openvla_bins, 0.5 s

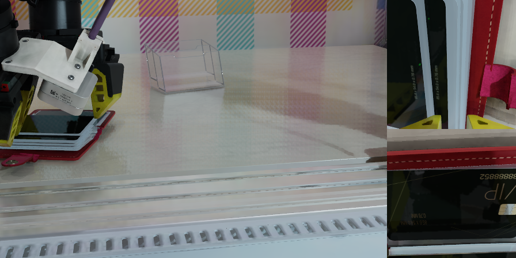R -153 -23 590, 1 99 13, 99 0 -12, 84. L -188 3 520, -2 81 59, -10 58 -81, 15. Camera 180, -1 -95 -30

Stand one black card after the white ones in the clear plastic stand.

128 127 129 130 128 128 226 128 128 128 128 128 128 42
